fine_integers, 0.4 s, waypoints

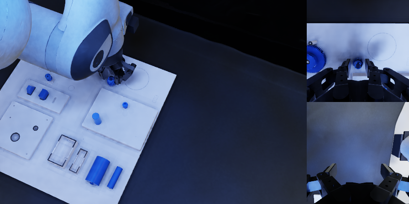R 322 -254 298, -3 0 -100, -100 0 3, 85. L 529 212 38, 0 0 -100, -7 -100 0, 30. Camera 196 -13 787, 37 13 -92, 33 -94 0
32218,-25357,29841,22064,-22041,-337,8491,52915,21225,3817,31366,-1076,13,2976

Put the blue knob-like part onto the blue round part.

32220,-25355,29840,22064,-22041,-337,8495,52915,21225,3817,31366,-1076,13,0
